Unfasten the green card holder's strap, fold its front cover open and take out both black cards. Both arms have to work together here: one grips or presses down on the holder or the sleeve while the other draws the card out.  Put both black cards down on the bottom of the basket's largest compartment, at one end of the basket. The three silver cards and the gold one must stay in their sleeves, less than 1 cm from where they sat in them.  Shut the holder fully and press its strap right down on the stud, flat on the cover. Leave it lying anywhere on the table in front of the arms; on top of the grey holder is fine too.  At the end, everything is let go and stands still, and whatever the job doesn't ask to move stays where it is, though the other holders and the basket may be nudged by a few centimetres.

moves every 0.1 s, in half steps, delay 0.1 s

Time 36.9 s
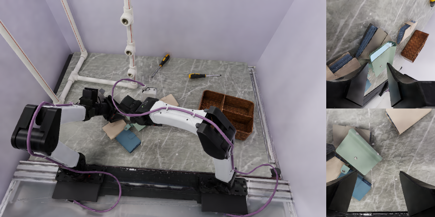C558 R488704360505579561600500492088 L459715371561565545552424538039

R504506496 L503498494
R502504496 L502498496
R502504496 L502500496
R502504496
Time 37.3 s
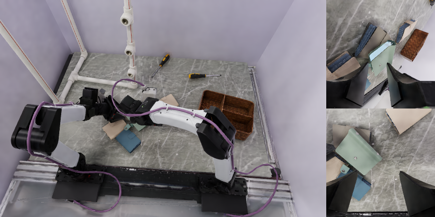C558 R488704360505579561600499492088 L460715371562565545552424539039

R502504496
R502504496
R498510498500486498500
R492516501504470498500
R484522502506456499500
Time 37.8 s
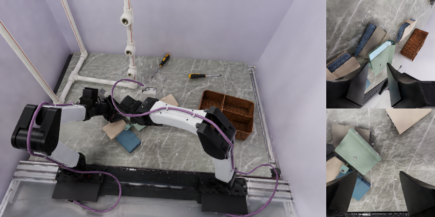C558 R488704360505579561600499493088 L460715371562564544552424538039

R473516509508448503500
R460510516509444507500
R456508520511442509500
R454508520511442509500
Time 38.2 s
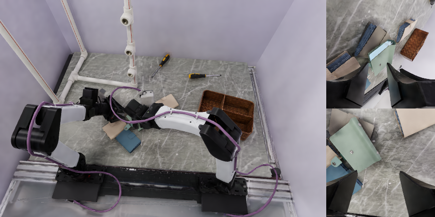C558 R489709360494579562598494517088 L460715371562564544552424538039

R452508518511440509500
R456500514509456509500
R458498514509458511500
R461496512509460511500
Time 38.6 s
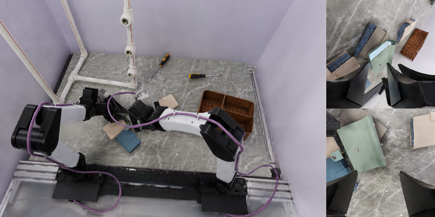C558 R486712361480577560592493539088 L460715371562564544552424538039

R465500511509460511500
R467502511509460509500
R463500510509458511500
R463498510509458511500
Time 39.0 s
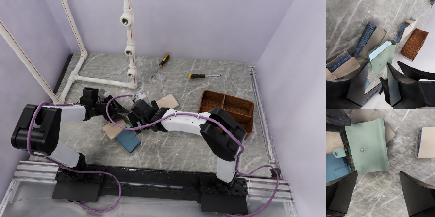C558 R484714362470576557584493554088 L460715371562564544552424538039

R467494509507468511500
R471492505505480511500
R474490503505488511500
R478492504503492510500
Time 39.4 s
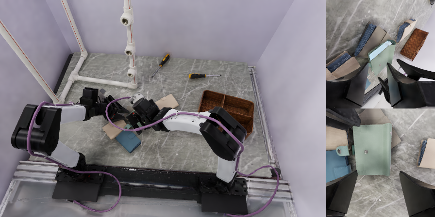C558 R482714363462575554576492564088 L460715371562564544552424538039

R480492504503494510500
R480494502503494510500
R484494502503496508500
R490496501
